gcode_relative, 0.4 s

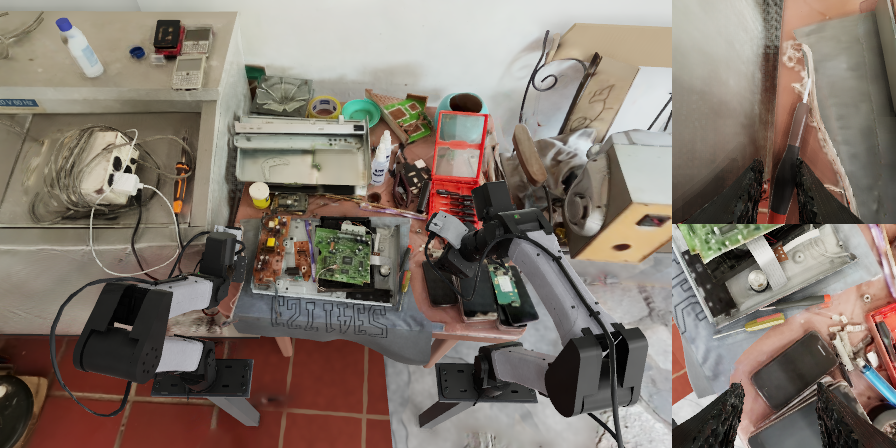R 231 -214 153, 22 35 -91, 85 -52 0, 49. L 289 299 23, 67 14 -72, -2 -98 -20, 24. Camera -192 24 964, 53 0 -85, 2 -100 1

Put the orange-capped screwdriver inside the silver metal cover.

T2 G91 G1 X-0.1 Y1.6 Z0.0 A0.0 B0.2 C0.0 S22.5
